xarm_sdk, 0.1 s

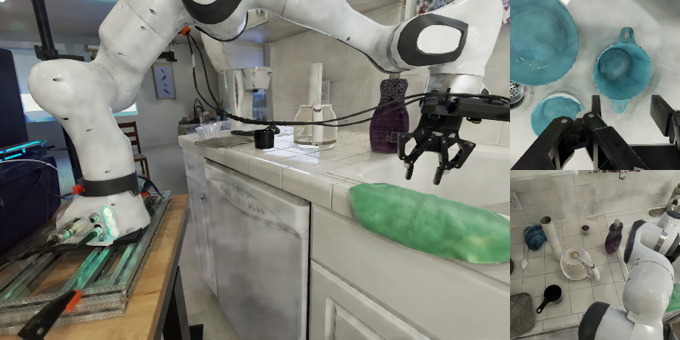R 714 -144 183, -11 6 -99, -87 48 12, 48. Camera 271 -621 375, 12 95 -28, 99 -14 -4
arm.set_servo_cartesian([714.2, -144.0, 182.5, 172.9, 0.3, -119.1])
arm.set_gripper_position(488)

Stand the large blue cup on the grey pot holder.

arm.set_servo_cartesian([736.2, -142.5, 131.8, 172.4, 0.5, -105.8])
arm.set_gripper_position(399)
